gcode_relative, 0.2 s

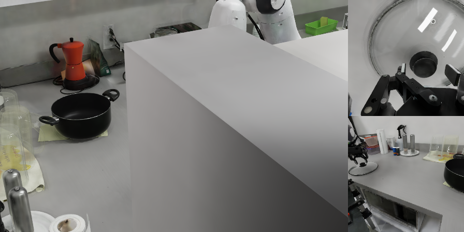R 342 323 58, 10 16 -98, -83 55 1, 76. Camera 570 1456 1025, -11 -87 -48, -99 13 0

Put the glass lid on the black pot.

G91 G1 X0.3 Y0.2 Z-0.7 A-0.1 B0.1 C-0.3 S36.0
